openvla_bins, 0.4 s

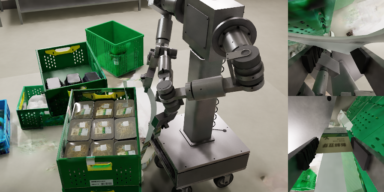R 98 218 2150, -27 64 72, -77 31 -56, 53. L 18 -49 1995, -18 67 72, 22 -68 70, 45. Camera 1905, 0 -83 -56

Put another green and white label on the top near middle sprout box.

128 128 128 128 128 128 127 128 129 129 128 127 127 92
